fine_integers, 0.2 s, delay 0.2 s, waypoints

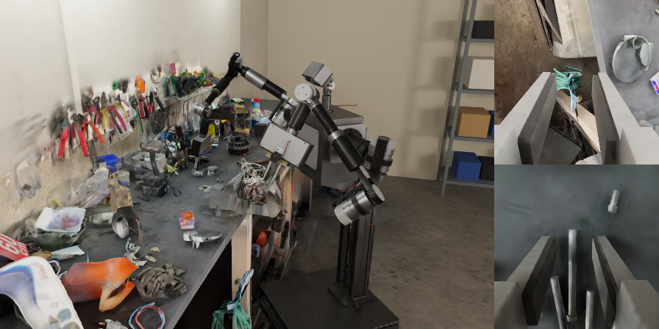R 469 -475 25, 19 -14 -97, -58 -81 0, 20. L 444 428 286, 43 -7 -90, 60 -72 34, 18. Camera 948 1616 805, -32 -88 -34, -94 34 0
46884,-47487,2463,29030,-9263,3453,2036,44368,42791,28635,26612,10477,5689,1850

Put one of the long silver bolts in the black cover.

46882,-47474,1953,28995,-9306,3451,2031,44398,42648,28420,26665,10536,5555,1830
